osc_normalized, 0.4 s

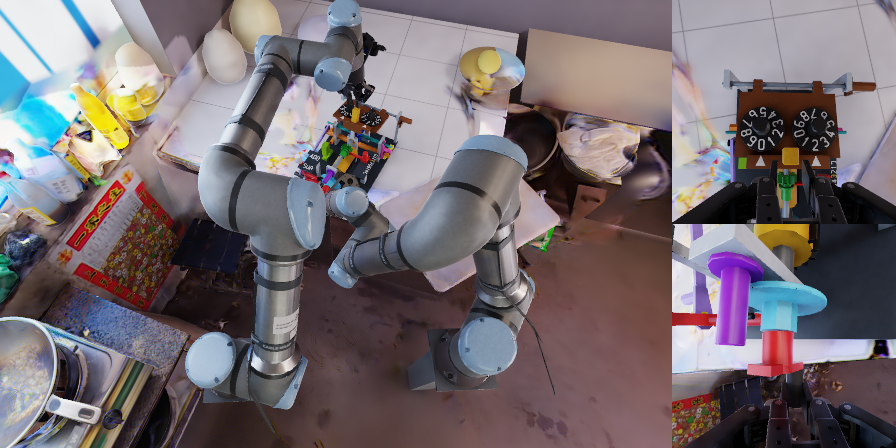R 493 66 34, 46 32 -83, -39 -76 -51, 17. L 715 -57 268, 15 -11 -98, -53 -85 1, 27. Camera -122 18 1068, 47 0 -89, -4 -100 -2

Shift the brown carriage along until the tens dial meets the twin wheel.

[0.000, 0.000, 0.000, 0.000, 0.000, 0.000, 1.00, 0.077, 0.035, -0.017, -0.049, -0.011, -0.014, 0.39]
